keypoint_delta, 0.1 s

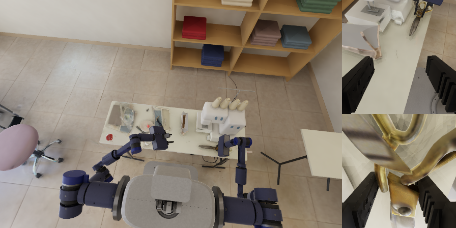R 391 1281 341, -15 98 10, -18 7 -98, 32. L 22 1081 353, 75 63 19, 24 0 -97, 46. Camera 1312, 2 90 44, 100 -2 0

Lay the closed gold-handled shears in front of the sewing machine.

R501511499492502468504497530 L500500500500500500500500500
